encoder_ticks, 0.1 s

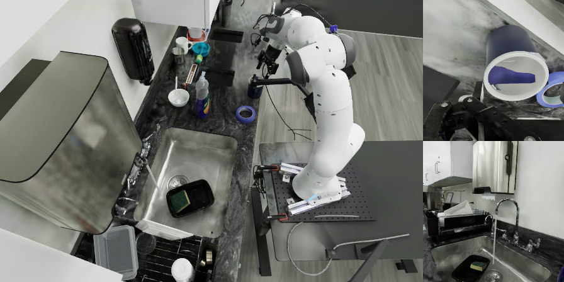R joints -47 30 -40 -100 39 110 -125, 164 -603 146, 30 15 -94, -36 93 3, 88. Camera 469 470 1081, -1 -56 -83, -100 2 0
1508,2389,1595,910,2494,3302,627,88

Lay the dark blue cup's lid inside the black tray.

1532,2360,1578,865,2491,3352,652,88
